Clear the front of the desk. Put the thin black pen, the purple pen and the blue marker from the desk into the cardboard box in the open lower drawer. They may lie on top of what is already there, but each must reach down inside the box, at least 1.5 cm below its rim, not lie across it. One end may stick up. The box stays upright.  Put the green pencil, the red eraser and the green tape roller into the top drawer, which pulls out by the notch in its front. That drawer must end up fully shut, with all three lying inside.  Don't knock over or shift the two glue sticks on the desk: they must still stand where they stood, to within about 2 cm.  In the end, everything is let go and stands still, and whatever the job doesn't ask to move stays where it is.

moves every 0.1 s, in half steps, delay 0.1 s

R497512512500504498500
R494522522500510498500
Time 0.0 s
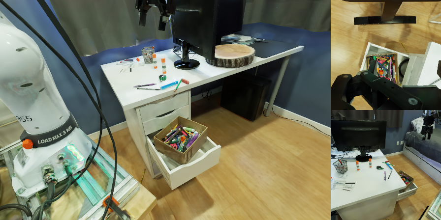C535 R481523394474596487429490570088e403435335

R485554553499522494460
R475580580499534490460
R467604604499544488460
R462616613499548488461
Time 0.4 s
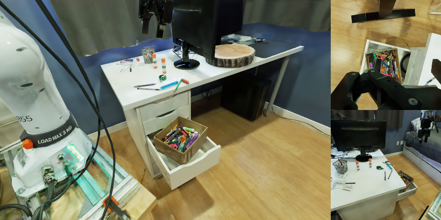C535 R480530401477597490437493577070e404435337

R462620615499552488471
R464620613499552488481
R464618613501554488490
R466618614501554488500
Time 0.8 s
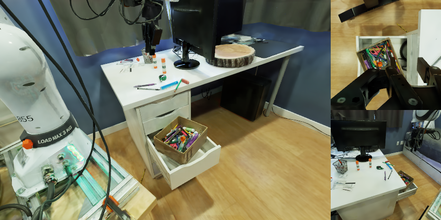C535 R475548419483598494457498590036e408435345

R466618614501552490500
R466620616499550490500
R466620616499546492500
R468622618501542492500
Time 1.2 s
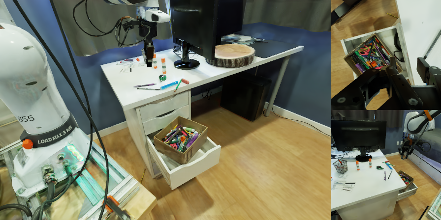C535 R469565435489599498481500598036e415436356

R472624620499542492500
R478624621499542492500
R484618611497546490500
R488610599497548488500
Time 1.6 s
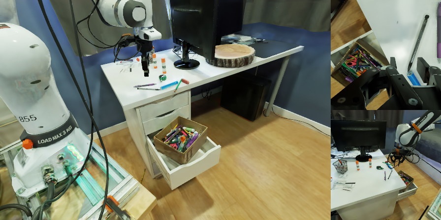C535 R463583451494600500503500600036e424442371

R498582572497540488500
R506556549497530490500
R512528527499520494500
R517508515498512496500
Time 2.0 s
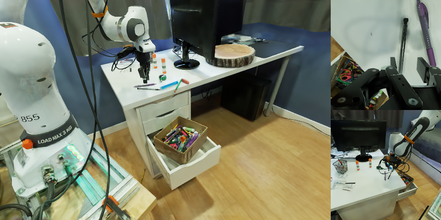C535 R460596461498600500522500598036e428449383

R515498509500506496500
R513494507
R508496505
R506496504
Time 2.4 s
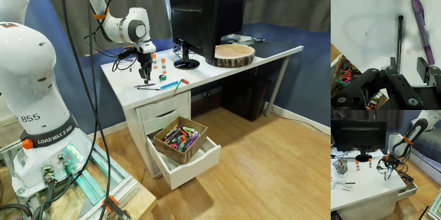C535 R461597462499600500525500597036e428450385

R504498504
R504498502
hold
hold
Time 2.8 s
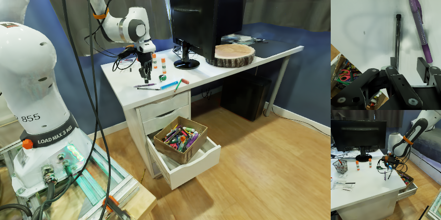C535 R462597462500600500525500597036e428450385

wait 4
R498506498
R496512496
R496512496
R497516494
R497518494
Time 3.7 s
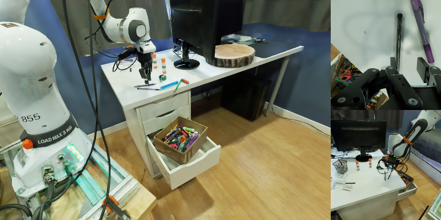C535 R462597462500600500525500597036e428451385

R496516496
R496518496500502500500
R497520494
R496518496
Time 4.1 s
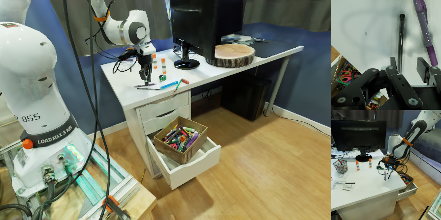C535 R462600461499600499526501597036e429452386

R498520496
R498520498
R498518498
R498520498
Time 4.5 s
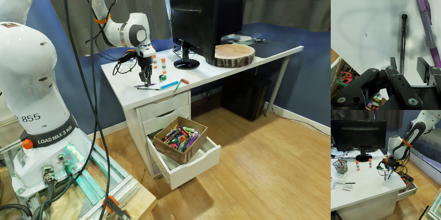C535 R461602461499600499526501597036e429453388

R500520498
R500518498
R500518500
R500520500
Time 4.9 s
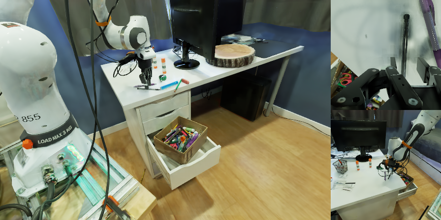C535 R461605460499600499526501597036e430454389

R500518502
R500518502
R502516502
R502516504
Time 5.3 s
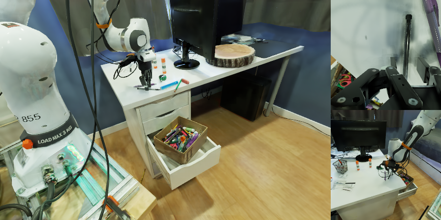C535 R461607460499600499526501597036e431455390

R502516504
R502516504
R502516504
R502518504
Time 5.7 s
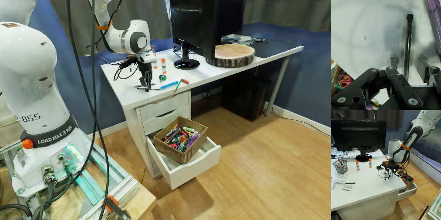C535 R461608460499600499526501597036e431456391

R500500500
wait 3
R500496500
R500494500
R500494500
R500494500
R500494500502500500464
R500494500502500500464
R500494500502500500467
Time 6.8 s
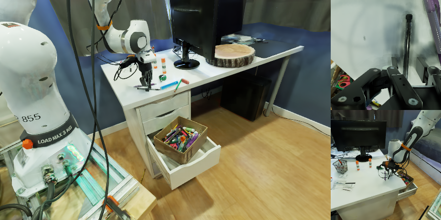C535 R461608460500600499526501597028e431456391

R498494496500500500477
R498496496500500500486
R498496496500500500492
R498496496500500500492
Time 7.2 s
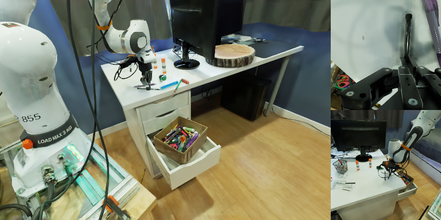C535 R461608461500600500526500597008e431456391

R498496496500500500492
R498496496
R498496496
hold
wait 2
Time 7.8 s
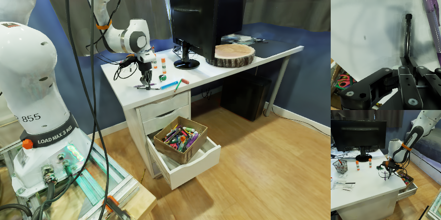C535 R461608460500600500526500597008e431455390

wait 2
R502484498
R506468495
R533444469504482502492
R559426441506462503492
R590432407506452504492
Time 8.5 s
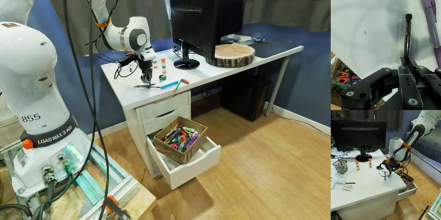C535 R463604459501600501522498598008e431453387

R610446385506452504492
R613480377507444507492
R609508381509438507492
R591556399511430507492
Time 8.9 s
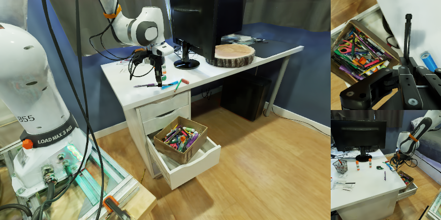C535 R482597443500600505497495600008e435448376

R581592421513426507492
R560634451513430507492
R544668476515434507492
R530688503515440507492
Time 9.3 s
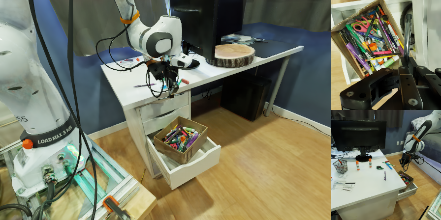C535 R494606426495600507463491593008e446452372

R523698518516446505492
R518702528514452505492
R518702530514458503492
R517690532512470503492
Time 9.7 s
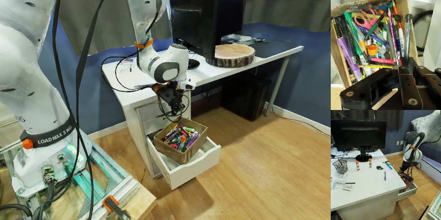C535 R495632423490599509441486579008e463470375

R518678530508482501492
R520640526506490499492
R520608522506494499492
R520572520504496498492
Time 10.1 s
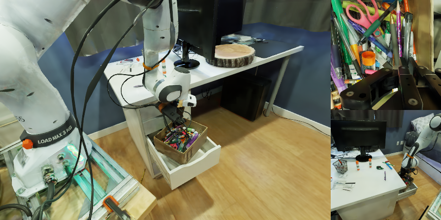C535 R495654425487599511434483573008e473488379

R519548518
R517532515
R513526513
R509522511502496498514
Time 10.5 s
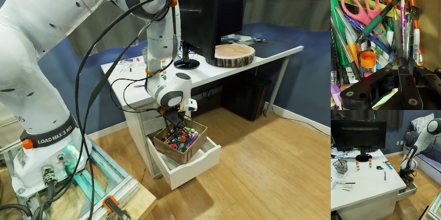C535 R496659426487598512434482573008e475495380

R507522509502496498514
R507522509502496498514
R505522508502496498505
R505520506
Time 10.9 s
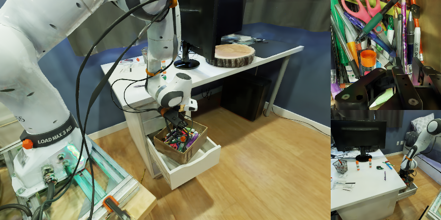C535 R496659426487598512434482573022e475495380

R503516506
R504510504
R504502502
hold
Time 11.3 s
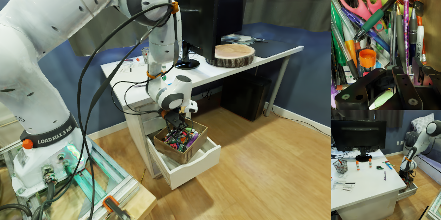C535 R497662427487598513433482572022e476498380

R500494500
R498494498
R498494498
R498494498
R498494498
R498494498
R498494498
R498494498
R498494498
R498496498
R496496498
R496496498
R496498498
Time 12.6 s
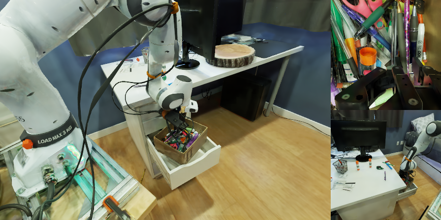C535 R497662427488598513433482572022e476498380

hold
hold
hold
hold
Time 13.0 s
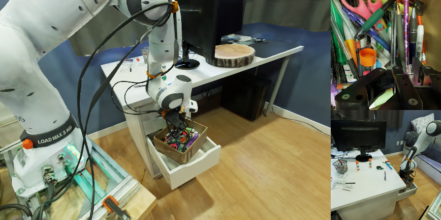C535 R497661427488598513433482572022e475497380

hold
R500484500
R500466500
R500420500
R500378500498504500500
R496342500496512500516
R490318495494520501516
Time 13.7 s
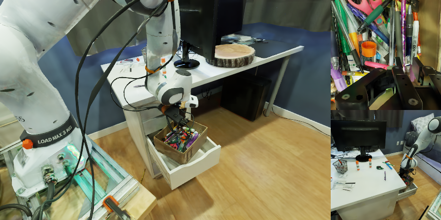C535 R499653428490599513432483572023e473489379

R483308492492526503513
R477304492492530503500
R466308503490532501500
R457314514490534501500
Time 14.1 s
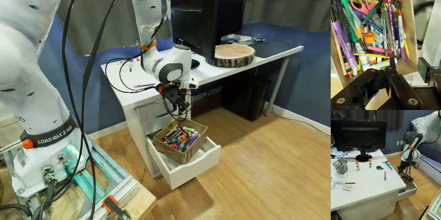C535 R500627429492599512440486579038e462468376

R437330537490538501500
R425342552490540499500
R407376574490540499500
R396402591490540499500
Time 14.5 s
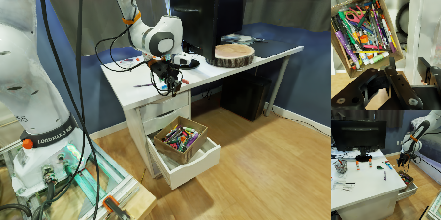C535 R492602436496600508455491589038e445452373

R387442605490536499500
R388470613490534499500
R392492617490528499500
R399504622492526499500
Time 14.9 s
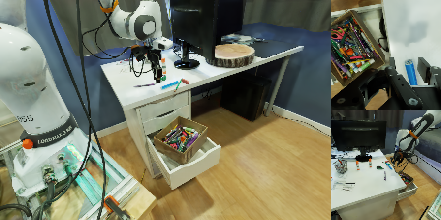C535 R473591452498600506470494595038e431446376

R414514619492526499500
R426524614490526499500
R452532588490524501500
R476538568490522499500
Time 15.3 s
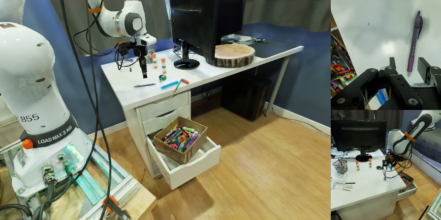C535 R457590467500600504482496598038e427448382

R498534542492514499500
R512528525494510499500
R515520517494506501500
R513514513496504502500
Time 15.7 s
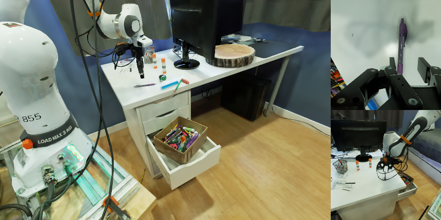C535 R454593472500600502488498599038e426451387

R509510515
R507510515
R505510512
R505510510
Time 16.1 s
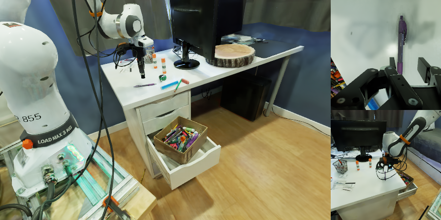C535 R455594473500600501489499599038e427452388

R501508506
hold
hold
R500496498
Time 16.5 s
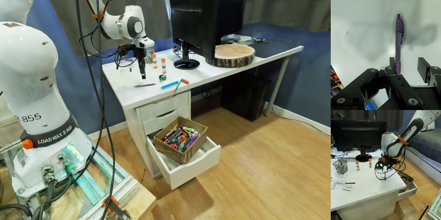C535 R455595475499600500490500599038e428453390

R498494496
R498494496
R498496496
R498496496
R498496496
R498496496
R498496496
R498496496
R498496496
R498496496
R498498496
R498498496
hold
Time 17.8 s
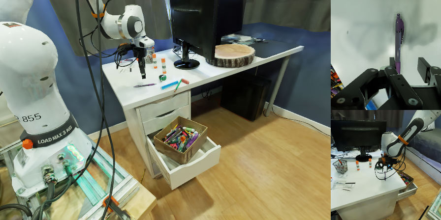C535 R455595475499600500490500599038e428453389

hold
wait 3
R500516498
R499532494
R499556494
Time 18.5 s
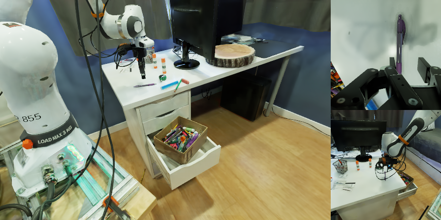C535 R455595474499600500490500599038e428453389

R500576498
R504578504
R505570510
R509554513
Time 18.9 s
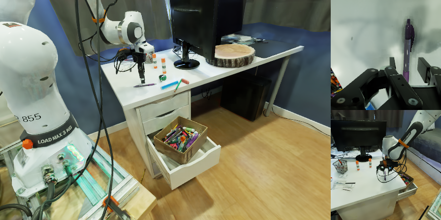C535 R453602471498600498489501599038e429455391

R511538517
R512526519
R512518519
R512516519
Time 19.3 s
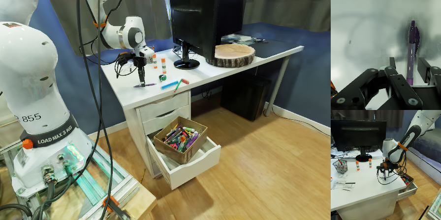C535 R453606470498600498489501599038e430457393

R512516519
R511516517
R507514513
R501510510500498498462
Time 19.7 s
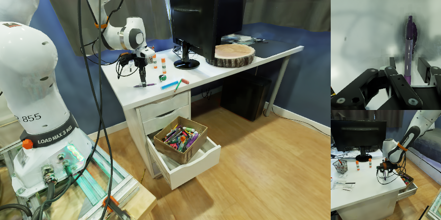C535 R455607472499600500490500599038e430458394

R499504506500498498462
R498498502500500500465
R498494500500500500475
R500494496500500500485
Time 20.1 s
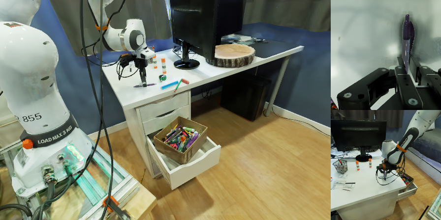C535 R455608473500600500489500599013e430460396

R500494496498500500490
R500496496498500500490
R498496496498500500490
R498496496
R498496496
R498496496
R498496496
R498496496
R500496496
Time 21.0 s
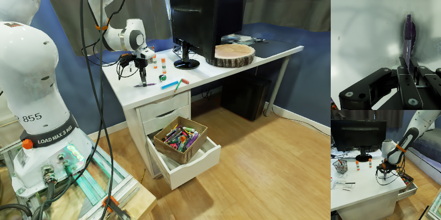C535 R455608473500600500489500599010e430460396

R500496496
R500496498
hold
hold
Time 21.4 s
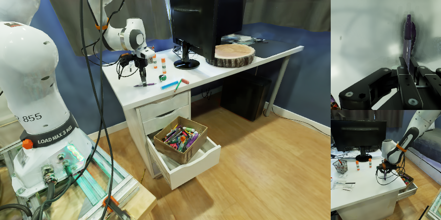C535 R455608473500600499489501599010e430459396

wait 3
R502484496
R507468493502498500490
R535446461504486502490
R562430429508476505490
